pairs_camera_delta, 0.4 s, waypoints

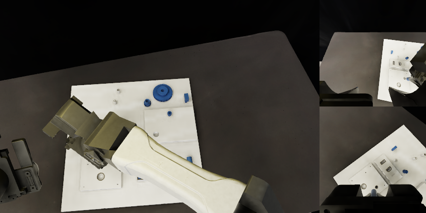R -141 122 664, -38 18 91, 54 -75 38, 13. L -289 137 541, -18 -30 94, 97 -21 12, 74. Camera 754, -1 -45 -89

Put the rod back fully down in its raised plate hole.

R: position x=+126 y=-77 z=+46 rotation rx=-3.2 ry=+11.8 rz=+14.1 grip=-13 | L: position x=+0 y=+0 z=+0 rotation rx=+0.0 ry=+0.0 rz=+0.0
